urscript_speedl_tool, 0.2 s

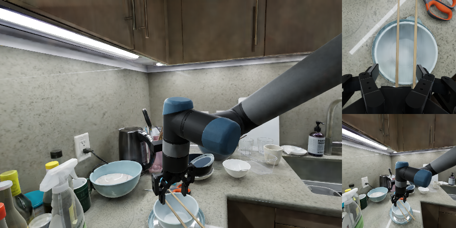R -5 324 469, -7 98 16, 89 -1 46, 65. Camera 441, -1 15 99, 100 4 0

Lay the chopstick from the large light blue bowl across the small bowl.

speedl(in_tool([0.012, -0.001, -0.054, 0.02, 0.00, 0.00]), a=5)
rq_move(0)
